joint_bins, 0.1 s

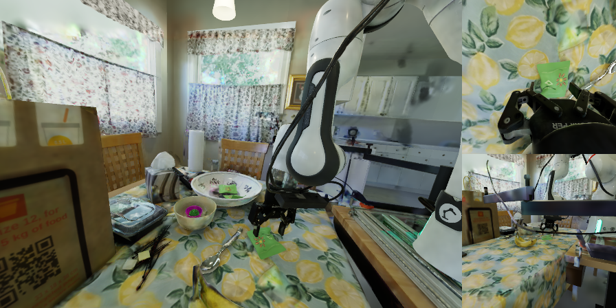R joints -31 31 14 -154 14 189 29, 373 -108 26, 9 6 -99, 88 45 11, 88. Camera 439 352 370, 15 -97 -21, -98 -17 8

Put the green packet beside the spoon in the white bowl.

128 129 128 129 128 129 128 255
